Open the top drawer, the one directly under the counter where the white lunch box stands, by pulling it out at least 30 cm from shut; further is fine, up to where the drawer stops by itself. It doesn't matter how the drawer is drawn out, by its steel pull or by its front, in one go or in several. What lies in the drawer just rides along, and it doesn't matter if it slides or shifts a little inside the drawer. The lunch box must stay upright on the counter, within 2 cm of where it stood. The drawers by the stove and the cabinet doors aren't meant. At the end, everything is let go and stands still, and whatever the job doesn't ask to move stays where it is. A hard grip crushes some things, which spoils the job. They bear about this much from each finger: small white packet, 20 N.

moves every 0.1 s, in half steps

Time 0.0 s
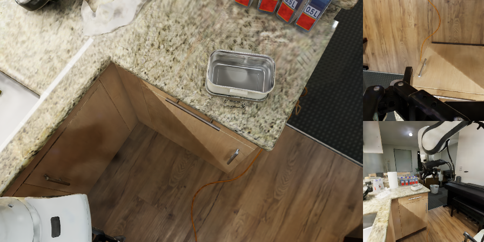C572 R465640247526597502419520555084e436555127

R505514511500492493461
R512528522501486488461
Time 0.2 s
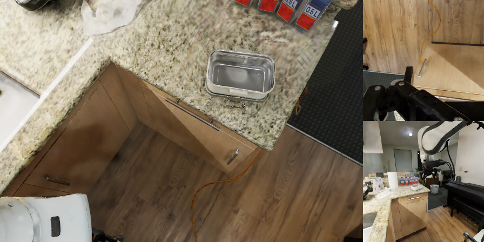C572 R465641247527596502419521555079e436555127

R521550541503474478463
R529566553503466471472
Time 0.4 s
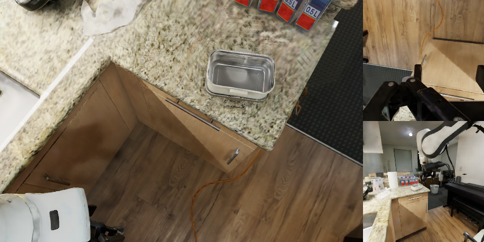C572 R466643249530595504418523552065e436555128

R524554543501472477481
R526558547501470477490
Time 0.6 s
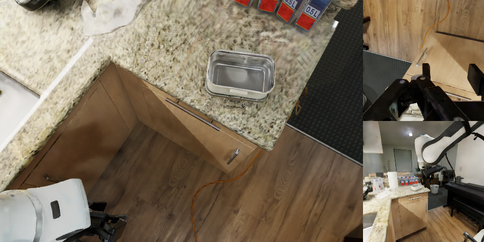C572 R467648252536593507415529544047e437554131

R531558555503468473500
R527544545504474476500
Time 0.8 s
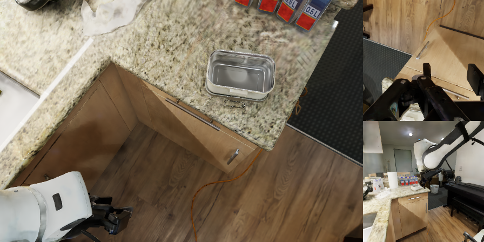C572 R469653256541590510414535536046e438554135

R525552548504474476500
R526556554505470475500
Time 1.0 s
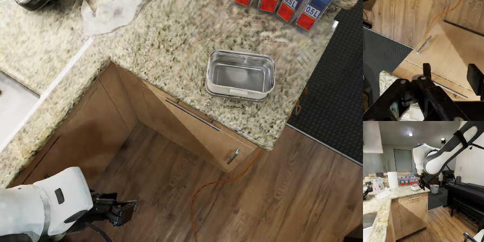C572 R471657259546588514414541530046e440554139

R523544545505476479500
R522554549505474479500
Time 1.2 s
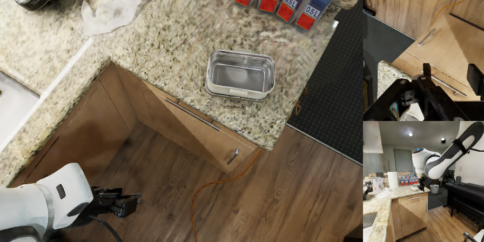C572 R472660261549585517414545525046e441554141

R525558556505470475500
R521544548505474479500
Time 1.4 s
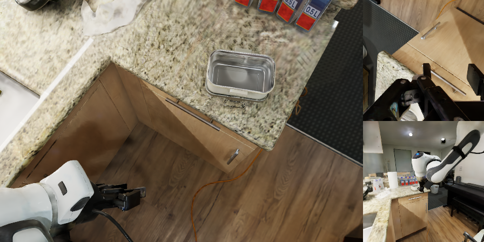C572 R475664265555581522416552518046e444555146

R520554552503472481500
R523556559505470479500
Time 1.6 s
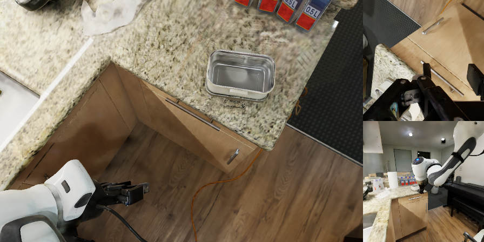C572 R475667267556579524417555514046e446555149

R519542551505476482500
R520550559505472482500
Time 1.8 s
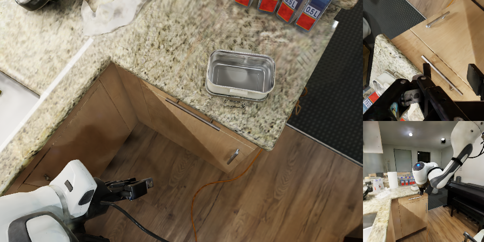C572 R477671270560575529420560508046e449556153

R522554568505468479500
R517542560506474485500
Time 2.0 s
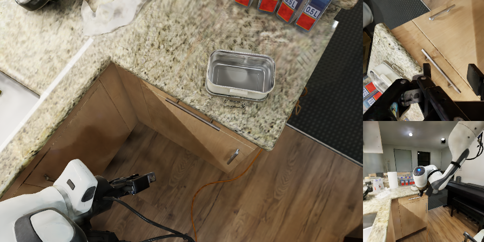C572 R479675274562570535425566501046e452558159

R521550562505474482500
R529554568506470477500
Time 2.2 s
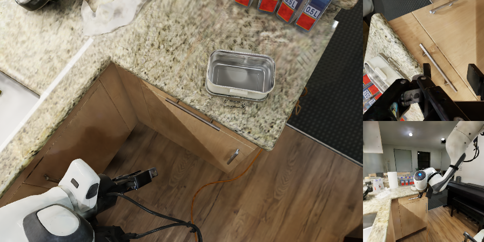C572 R480679277562568540428569496046e455560163

R526540558505476482500
R528548562505476479500
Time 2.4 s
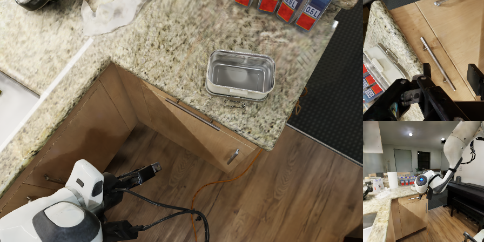C572 R482683280562564545432572491046e459562167

R529552568505472475500
R523538559505476479500
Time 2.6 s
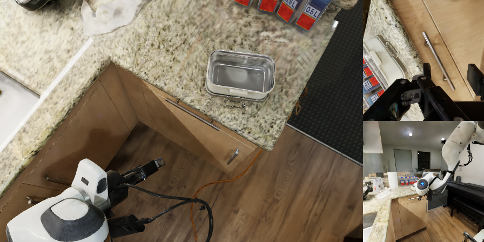C572 R483685283563561549436576488046e461563170

R523548562506474477500
R528550569505470475500
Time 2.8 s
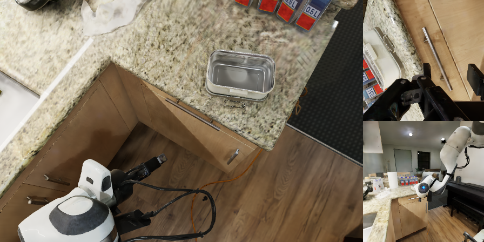C572 R485690287562557554442580482046e464567175

R522536561507476478500
R525546563506474477500
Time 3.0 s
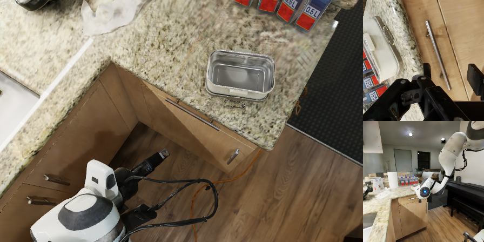C572 R487694291561553559448583479046e466570179

R528550569505470475500
R522536561506476480500
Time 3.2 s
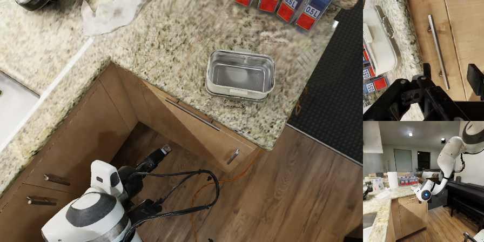C572 R489697294560549563455586476046e469573182

R525540560506476480500
R525536560506476480500
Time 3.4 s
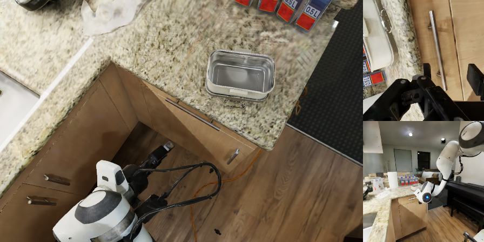C572 R490700297558546567461588473046e471577185

R522534561507476478500
R516524547506482485500
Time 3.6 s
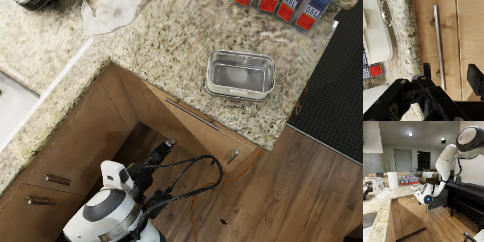C572 R492702300557544570466590472046e472579187

R514520543505484486500
R512514539506486487500
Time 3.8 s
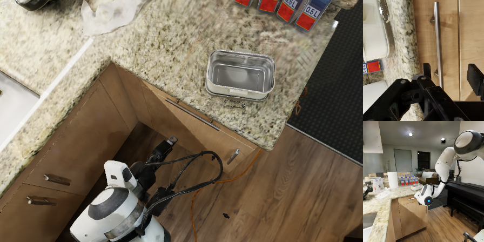C572 R493705302555541573470591471046e473582190

R513510538506486487500
R513510535505488489500
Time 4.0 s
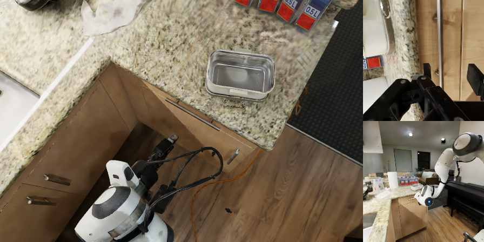C572 R494706304554540575473592470046e474584191

R512508532504488491500
R511506529504490491500
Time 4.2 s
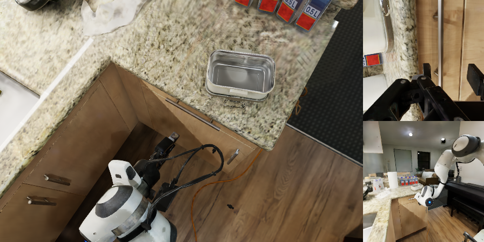C572 R494707306552539576476592470046e475585192

R511506529504490491500
R511506527504490491500
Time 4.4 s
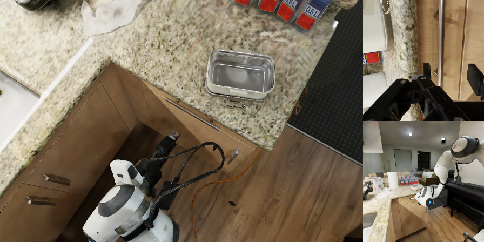C572 R495708307552538577477592470046e475586192

R508504524504490491500
R507500519504494493500e488510514
